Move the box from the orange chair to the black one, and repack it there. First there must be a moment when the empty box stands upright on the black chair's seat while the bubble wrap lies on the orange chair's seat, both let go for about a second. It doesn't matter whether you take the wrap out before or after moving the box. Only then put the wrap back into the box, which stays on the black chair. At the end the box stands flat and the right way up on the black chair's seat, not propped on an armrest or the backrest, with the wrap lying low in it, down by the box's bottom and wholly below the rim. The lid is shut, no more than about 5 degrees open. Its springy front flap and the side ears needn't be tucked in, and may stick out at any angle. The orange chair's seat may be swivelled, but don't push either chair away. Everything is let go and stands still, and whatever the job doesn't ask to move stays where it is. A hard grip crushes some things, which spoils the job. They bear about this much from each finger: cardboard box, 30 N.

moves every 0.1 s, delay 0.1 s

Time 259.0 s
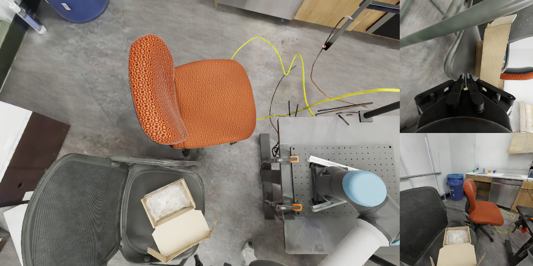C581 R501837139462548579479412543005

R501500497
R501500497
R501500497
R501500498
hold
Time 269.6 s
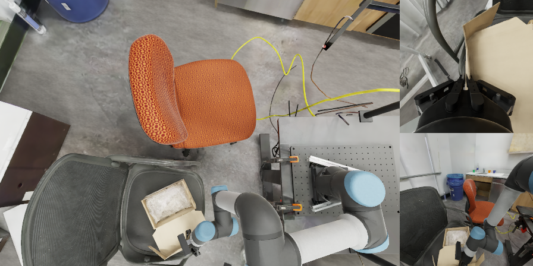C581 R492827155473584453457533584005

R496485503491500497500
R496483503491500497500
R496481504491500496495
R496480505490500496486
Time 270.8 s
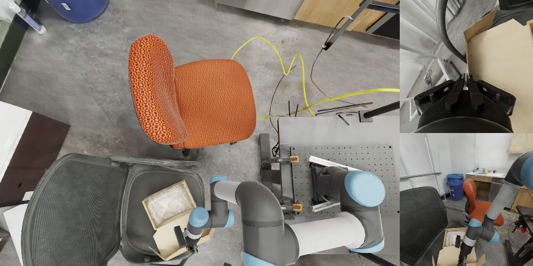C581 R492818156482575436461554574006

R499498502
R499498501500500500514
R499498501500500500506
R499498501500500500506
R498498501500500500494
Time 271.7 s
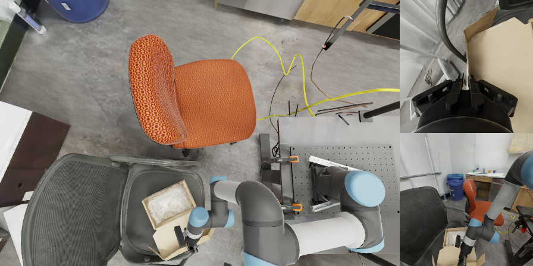C581 R492818156482575436461555574012

R498499501
R499499500
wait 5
R501499498505501503500
R501498497511501505500
R502497495516501507500
R503497495516500507500
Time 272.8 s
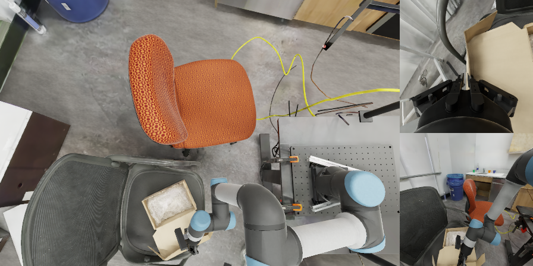C581 R492818156478579442460547579012

R504498494516500508500
R504498494516500508500
R504499494516501507500
R504498494516501507500
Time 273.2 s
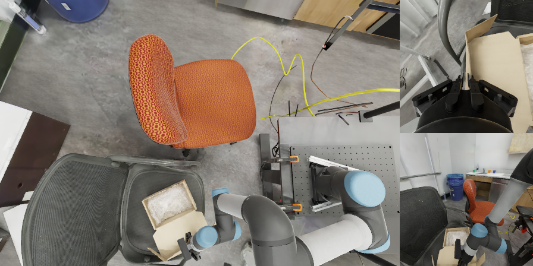C581 R493817154470586459457526586012

R504499494516501507500
R504499494516500508500
R504500494516500507500
R503500494516500507500
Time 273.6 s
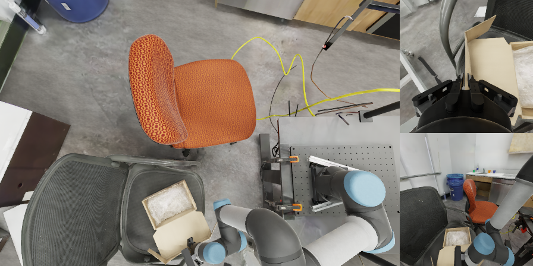C581 R494816153461589477456504590012

R503502494516501507500
R504503494516501508500
R504504494516501507500
R505505494516500507500
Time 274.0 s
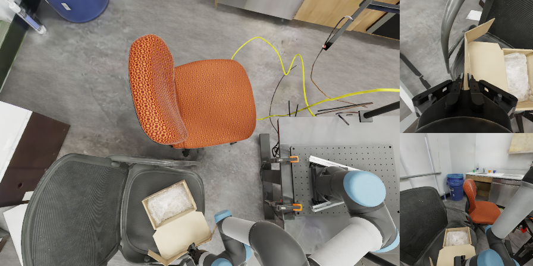C581 R494816151452588495458482589012

R504506495516500507500
R505507495516500507500
R504507495516501507500
R505507495516501506500
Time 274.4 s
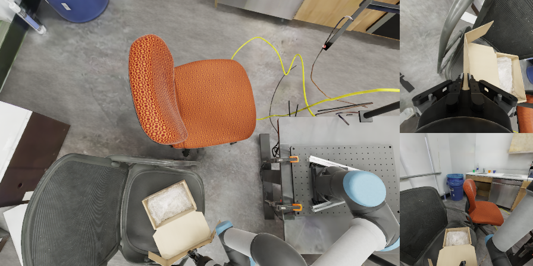C581 R495816149444582512461461584012

R504507497510500504500
R504506499505500501500
R510496497501499499506
R518487495501500499506
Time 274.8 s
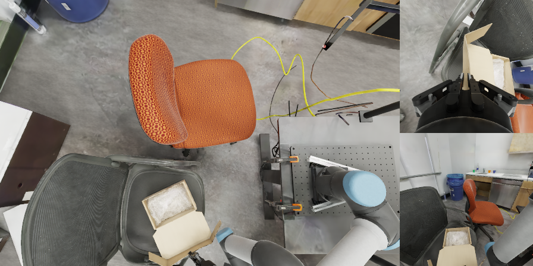C581 R495816148440577521464450579012

R522478493500500499512
R522477493500500500506
R514485495500500500506
R507494497
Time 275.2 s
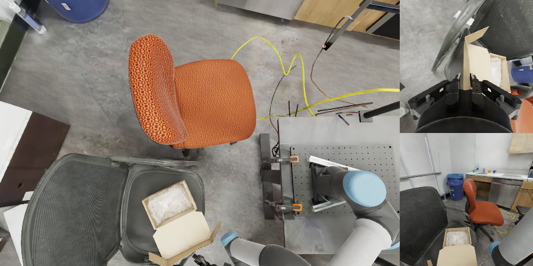C581 R502809146440577521464450579024

hold
hold
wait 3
R498498501493501499500
R495495503486502499500
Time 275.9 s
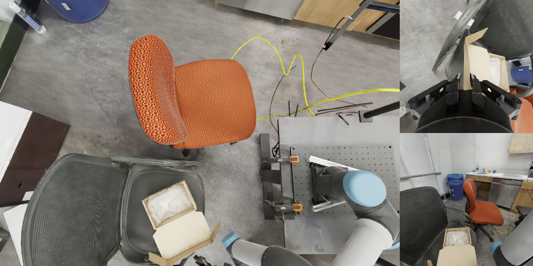C581 R503808145440577521464451579024

R492491505480504499500
R491490505479505500500
R491489506478505499500
R491489506477504499500
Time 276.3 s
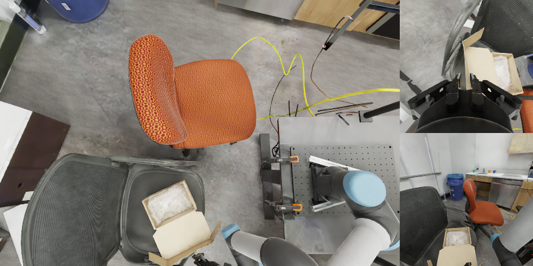C581 R500806146442581505467471590024

R491489506477504499500
R490489506477505500500
R490488506478505500505
R490488507478505499505
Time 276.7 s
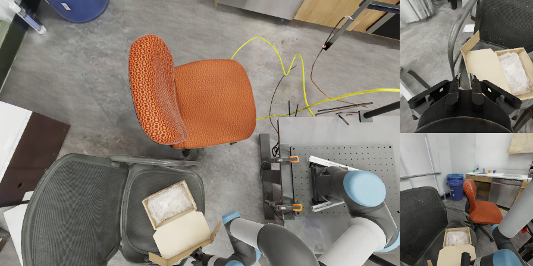C581 R497802148443581485472498596024

R491488507478505499506
R490488507477505499500
R491489507478505500500
R492491507478504499500
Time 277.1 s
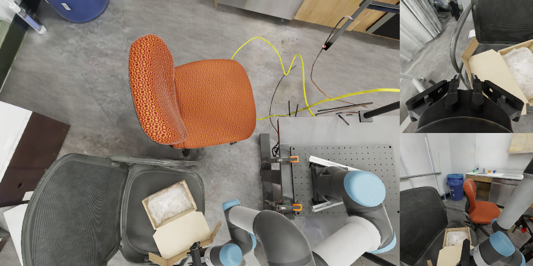C581 R494798149442575466477525594030

R494494508478504499500
R494494508477504498500
R495496508478505498500
R495495508478505498500
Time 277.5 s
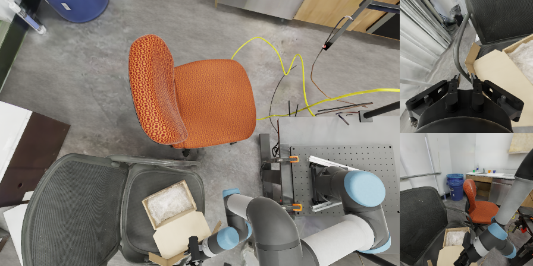C581 R491794151441563450482551584030

R495496508478505499500
R495496509477504499500
R496498509478504499505
R496498509478504498505
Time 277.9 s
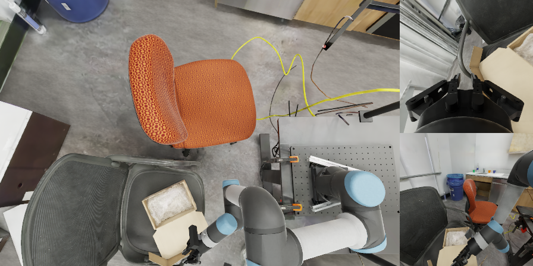C581 R489791153439548437487572568030

R497499509478505498506
R497498510477505498500
R499500513481504499500
R500501516485503499500
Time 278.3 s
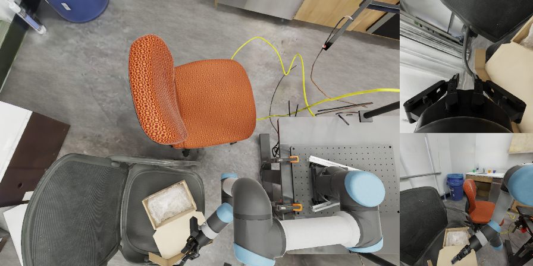C581 R488790156436531429492588546036

R500502518489503499500
R502504518491502499500
R504506517494501500500
R507508516496501500500
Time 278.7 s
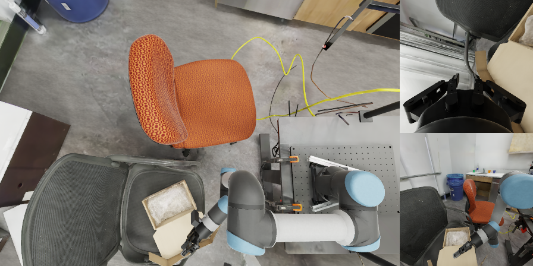C581 R488789162435521427494594533036

R507509516497501500500
R507509516496501499500
R507509516496501499500
R507508516496501499500
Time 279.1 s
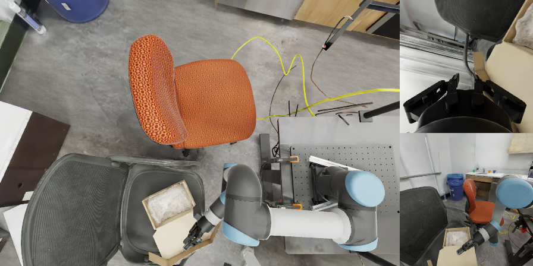C581 R490791167434518427494596529036

R506508514497501500500
R507509514497501500500
R508509513497501499500
R509510515497501499500
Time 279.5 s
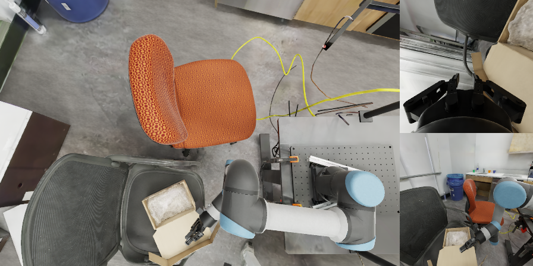C581 R492793171433515427494597525036

R508510514497501499500
R509511515497501500500
R509510514497501499500
R509510515497500499500
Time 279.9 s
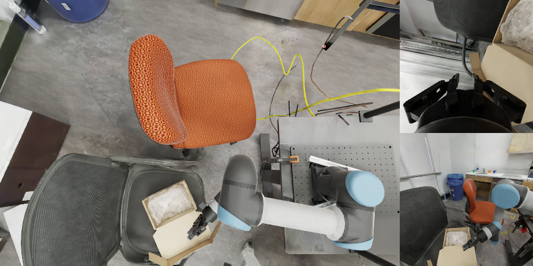C581 R495796176433513427495597522036

R508510514496501499500
R509510514496501500500
R509510514496501500500
R509510514
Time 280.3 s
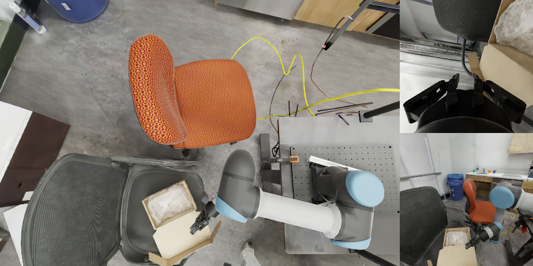C581 R498799181432510427495598517036

R508510514497501499500
R509510514497501499500
R509510514496501499500
R509510514497500500500
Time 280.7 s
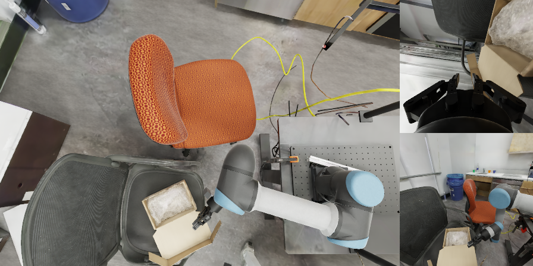C581 R500801185432507427496599514036

R509510514497501500500
R509510514497501500500
R509510514497501499500
R509510514496501499500
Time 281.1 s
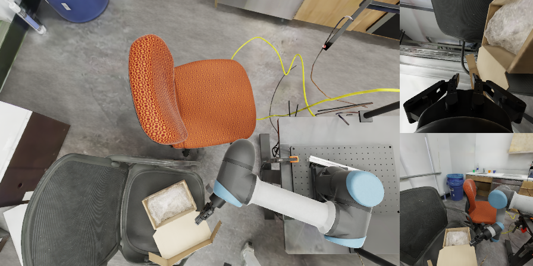C581 R503804190431505428496599510036

R509510514496501499500
R509511513496501500500
R509510513497501500500
R509510513497501500500
